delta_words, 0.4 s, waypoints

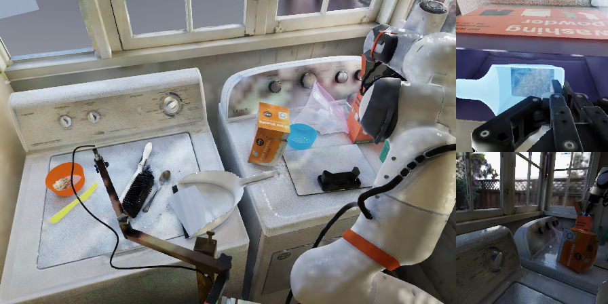R 562 655 913, 10 96 27, -98 14 -12, 2. Camera 869, 1 73 68, 100 -2 0

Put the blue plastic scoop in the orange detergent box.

R left 1 down 24 tipaway 0 close 1
